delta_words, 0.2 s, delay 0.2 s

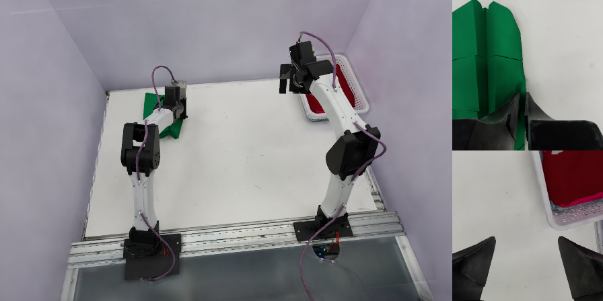R 259 725 655, 18 75 64, 98 -12 -14, 89. L -216 935 715, 3 69 72, 100 2 -6, 9. Camera 964, -1 88 48, 100 1 0

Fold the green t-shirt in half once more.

R right 0 L right 2 up 37 away 7 tipaway 3 ccw 1 tipright 1 close 9
